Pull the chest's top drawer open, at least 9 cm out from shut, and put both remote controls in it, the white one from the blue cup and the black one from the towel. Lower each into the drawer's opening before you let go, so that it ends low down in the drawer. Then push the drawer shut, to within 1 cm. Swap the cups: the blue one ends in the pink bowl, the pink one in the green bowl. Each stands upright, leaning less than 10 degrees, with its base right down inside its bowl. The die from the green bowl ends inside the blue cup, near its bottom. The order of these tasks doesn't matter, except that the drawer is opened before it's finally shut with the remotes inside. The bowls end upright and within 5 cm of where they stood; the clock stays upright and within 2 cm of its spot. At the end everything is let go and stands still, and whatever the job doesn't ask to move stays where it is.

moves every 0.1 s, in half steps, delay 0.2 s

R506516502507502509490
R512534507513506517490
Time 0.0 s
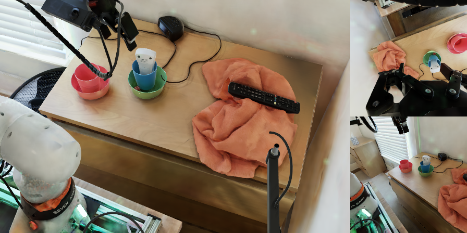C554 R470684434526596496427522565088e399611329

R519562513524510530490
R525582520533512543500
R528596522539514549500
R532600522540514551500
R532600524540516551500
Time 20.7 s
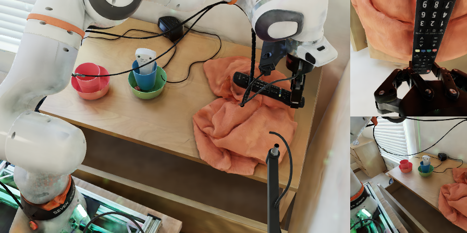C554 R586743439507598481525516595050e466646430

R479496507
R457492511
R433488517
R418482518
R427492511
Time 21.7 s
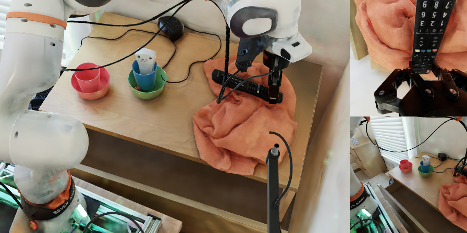C554 R570745443507598481522517596050e455640433

R506500496
R506500496
R506500496500506498515
R506498496500506498515
R506498496500506498515
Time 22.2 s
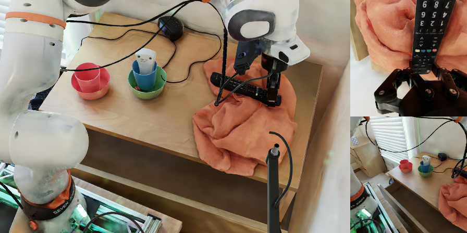C554 R570746443508598481522517596050e454640433

R506500496500504500512
R506500500
R504500502
R504498506
R504498506
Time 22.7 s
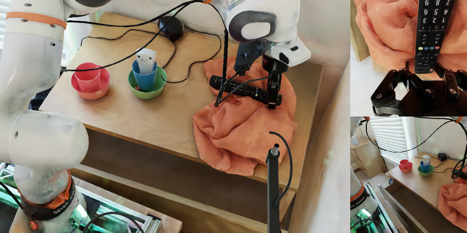C554 R571746441507598481524517595064e455640433

R504498506
R504498504
R504500502
R508474505
R511448509
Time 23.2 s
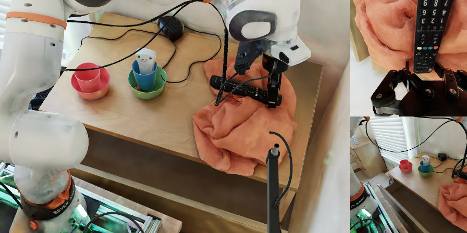C554 R571745442508598481524517596064e455639432

R503416516500500500508
R490392523500500500508
R438412528500500498507
R385442534498500496500e397426482
R343476533496500494500e367422480
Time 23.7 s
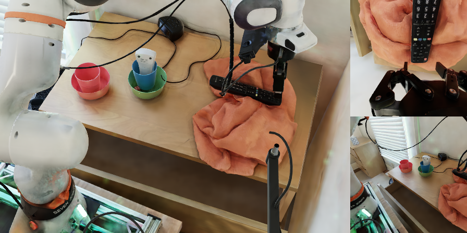C554 R573732445510598481524516596072e451635431

R319498529497498492500
R318504521497498492500
R325502513499498492500
R359498504499498492500
R394496498501500492500
